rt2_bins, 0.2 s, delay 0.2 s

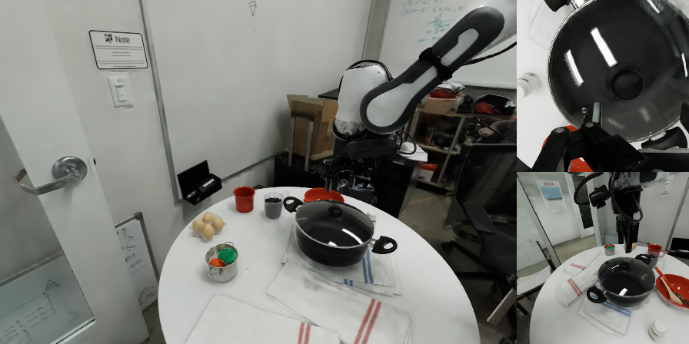R 634 -144 233, -1 1 -100, 59 81 0, 76. Camera 446 528 617, 53 -72 -45, -80 -60 1

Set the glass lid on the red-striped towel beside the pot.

0 128 128 117 129 128 127 55
